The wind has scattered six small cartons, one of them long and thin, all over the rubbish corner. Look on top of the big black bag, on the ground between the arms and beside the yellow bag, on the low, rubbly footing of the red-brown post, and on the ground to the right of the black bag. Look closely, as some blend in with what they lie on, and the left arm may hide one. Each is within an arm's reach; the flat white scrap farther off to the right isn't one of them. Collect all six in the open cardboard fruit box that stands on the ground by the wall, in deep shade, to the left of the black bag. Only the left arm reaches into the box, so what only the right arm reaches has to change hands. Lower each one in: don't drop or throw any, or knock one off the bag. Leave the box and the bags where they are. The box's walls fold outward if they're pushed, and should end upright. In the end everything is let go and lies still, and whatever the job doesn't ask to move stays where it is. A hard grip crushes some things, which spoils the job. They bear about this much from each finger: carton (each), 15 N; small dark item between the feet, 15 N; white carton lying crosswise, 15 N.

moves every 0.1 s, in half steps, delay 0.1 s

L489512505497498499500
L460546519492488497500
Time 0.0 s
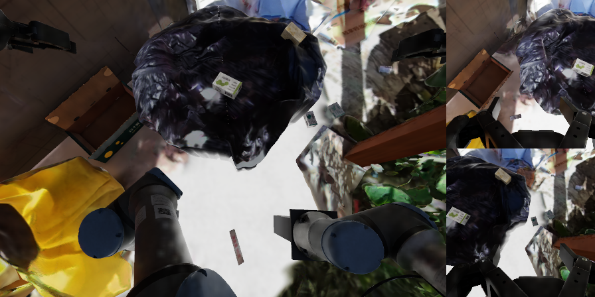C574 R594586321503589545600500494087 L412587330504588547600498496088

L417598536484476492500
L385654545476464488500
L368700541468458485500
L367738524463452485500
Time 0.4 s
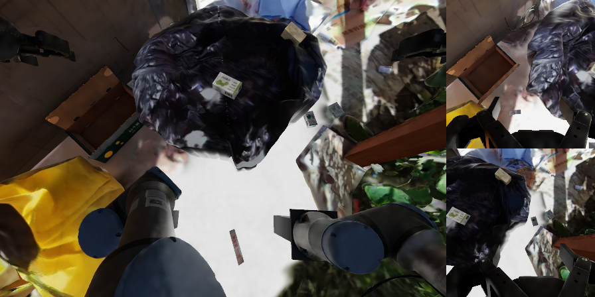C574 R594586321503589545600500494087 L394611338501594535599493515088

L378760503462448485500
L397768475461446490500
L425758453462448492500
L450732436465454493500
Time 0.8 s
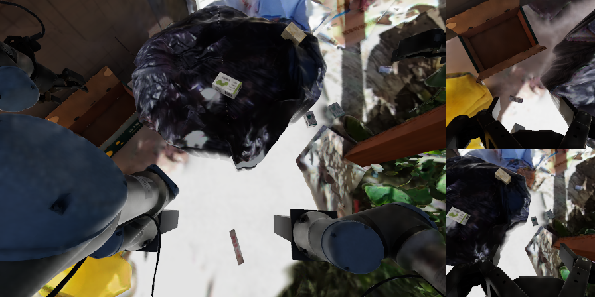C574 R594586321503589545600500494087 L373663334501600509585495552088

L474694431470462495500
L488646438478470498500
L498590458485482500500
L501538480493492499500
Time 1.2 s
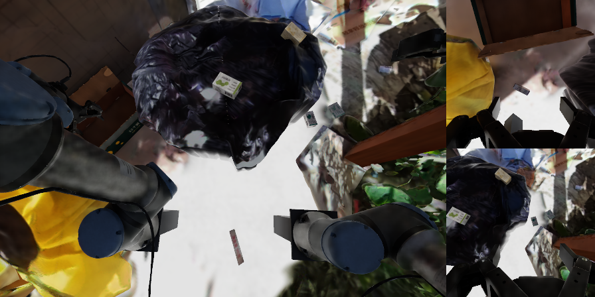C574 R594586321503589545600500494087 L370687324502600496575501566088

L500508496
hold
hold
hold
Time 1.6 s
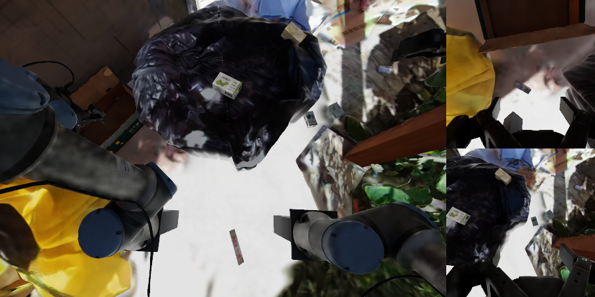C574 R594586321503589545600500494087 L370688324503600495575501566088

L497508499500498500500
L490528497499492498500
L482558494501484497500
L475590486500476494500
L474616478499468492500
L474638469496462491500
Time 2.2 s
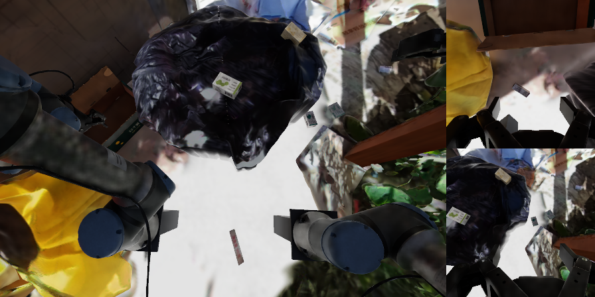C574 R594586321503589545600500494087 L366706321507600495563499578088

L483654459498458490500
L494664448497454488500
L509670438497452486500
L526668431497450486500
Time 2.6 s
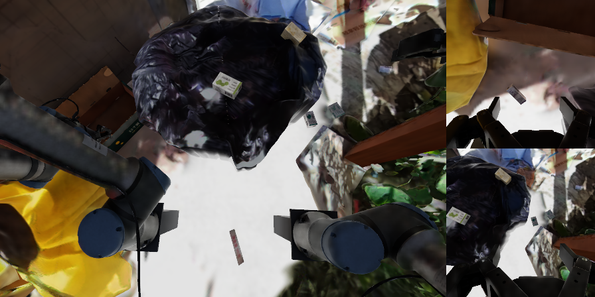C574 R594586321503589545600500494087 L364731313514599497541497591088

L545662425497450486500
L560648426497448486500
L573634429495450487500
L579614435495454487500
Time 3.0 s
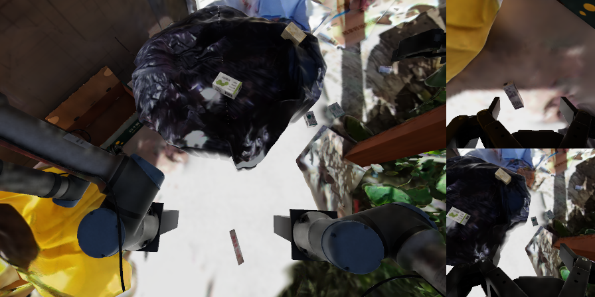C574 R594586321503589545600500494087 L375762299524597501507497600088

L582596442495460489500
L580574452498464490500
L571556462499470492500
L556538473499478492500
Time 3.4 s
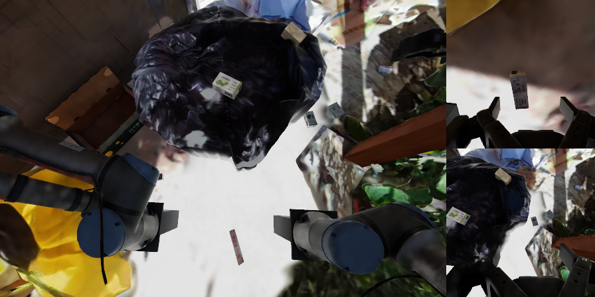C574 R594586321503589545600500494087 L387774291528596505486499599088

L534522484498486494500
L517510493499494498500
L504502498
hold
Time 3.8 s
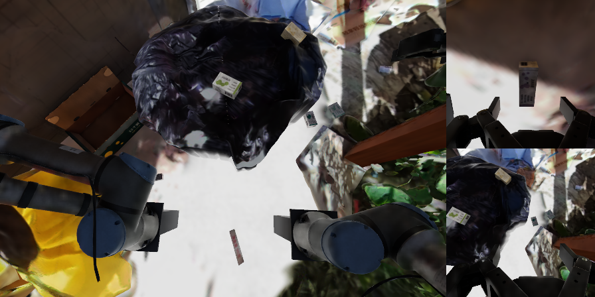C574 R594586321503589545600500494087 L391777289530595506481500598088

hold
hold
L510532504
L530594509500502500500
L541620509
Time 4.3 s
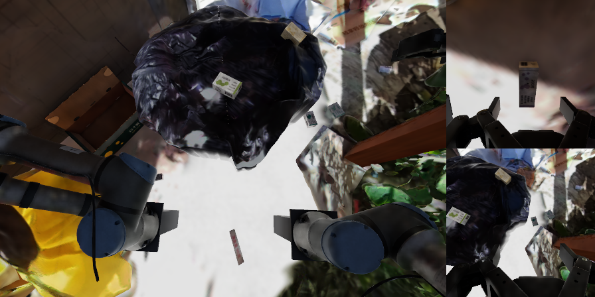C574 R594586321503589545600500494087 L394787290530595506481500598088

L532578504
L511522500
hold
hold
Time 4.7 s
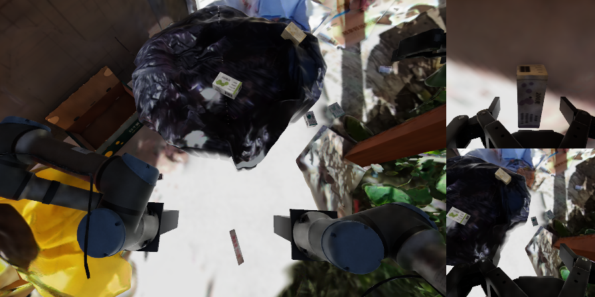C574 R594586321503589545600500494087 L397793290530595506481500598088

hold
L500500500500500500460
L500502500500500500460
L500500500500500500460
L500500500500500500463
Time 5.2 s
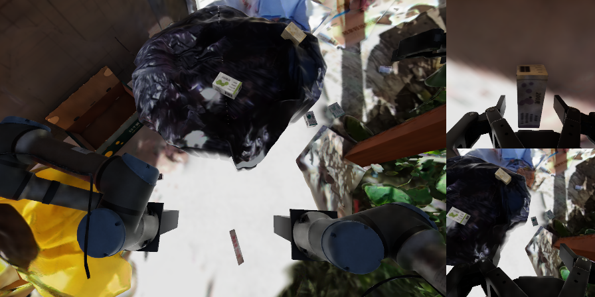C574 R594586321503589545600500494087 L397793290530595506481500598058

L500500500500500500478
L500500500500500500489
hold
hold
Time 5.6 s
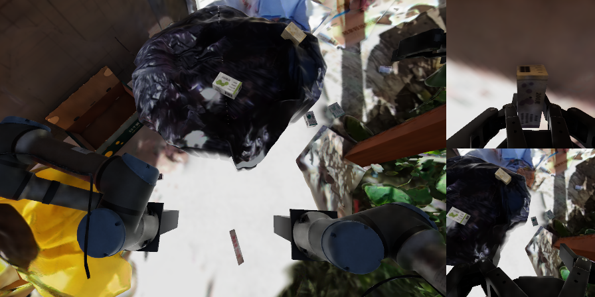C574 R594586321503589545600500494087 L397793290530595506481500598036

L486460502
L473418502
L459388510499506503500
L459390515498510505500
L453392523499514507500
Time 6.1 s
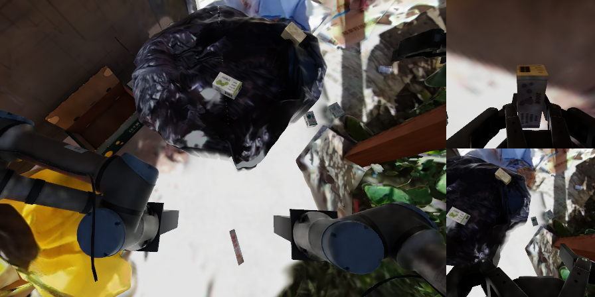C574 R594586321503589545600500494087 L390774292529596504485500599036

L454394525499514507500
L449398534499514507500
L448400536499512507500
L443402541499512509500
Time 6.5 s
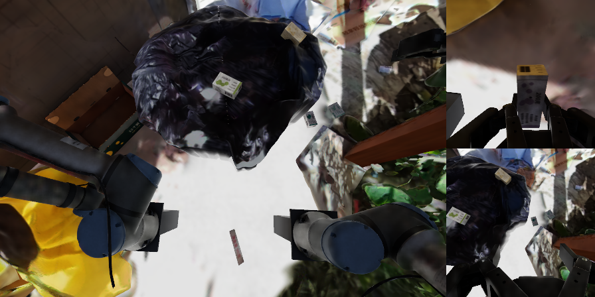C574 R594586321503589545600500494087 L382758297525597501493501600036

L444404542499512509500
L442408548499514507500
L439410551499514507500
L433414553499514507500
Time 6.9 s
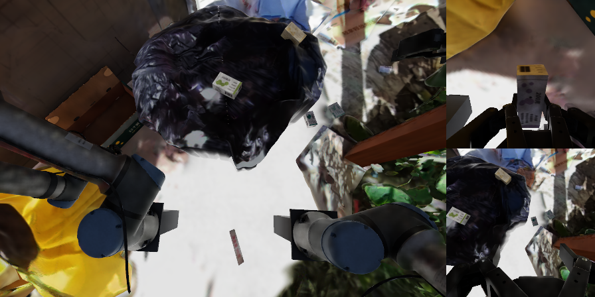C574 R594586321503589545600500494087 L372741305521598499500501600036

L434416555499512509500
L431420559499512509500
L432422560499512509500
L428424562499514507500
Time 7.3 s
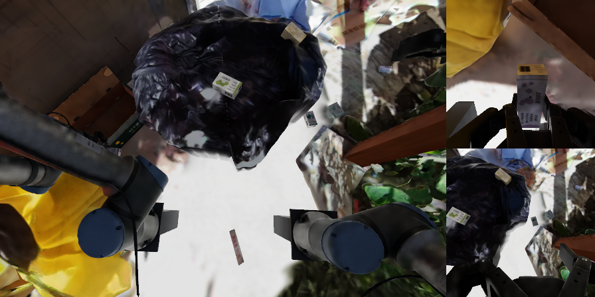C574 R594586321503589545600500494087 L359726315516599497508502600036

L429426564499514507500
L427428565499514507500
L428430566499512507500
L453456543500508504500
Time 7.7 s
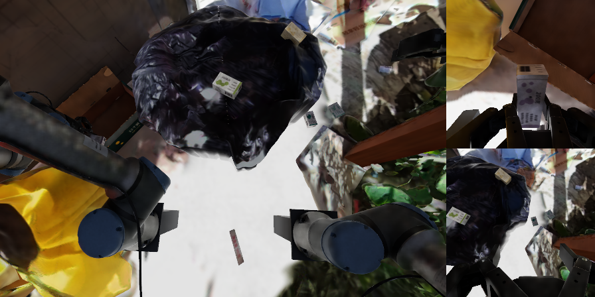C574 R594586321503589545600500494087 L345712328511599494517504599036

L480480519
hold
hold
hold
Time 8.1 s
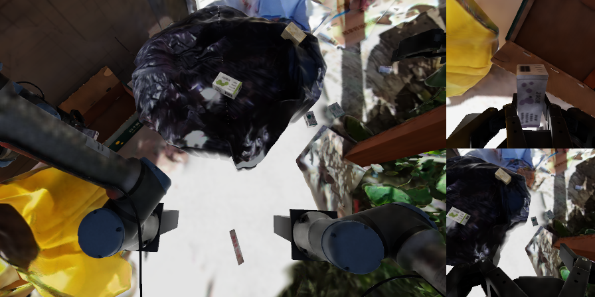C574 R594586321503589545600500494087 L344711329510599494518504598036

hold
L495508504
L478530515499506498500
L453564532498516494500
L433602547496524491500
L425636554495530489500
L428668556495534487500
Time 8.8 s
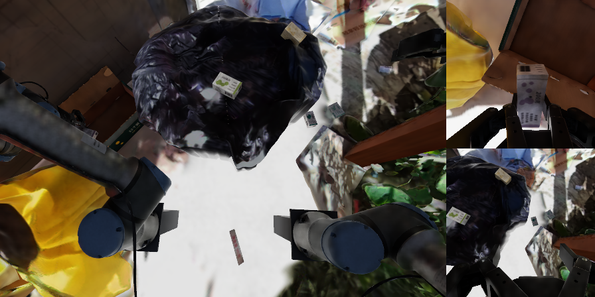C574 R594586321503589545600500494087 L333726337514599491530504595036

L434692551495536487500
L448708541496536484500
L465712530497536486500
L482702518497534486500
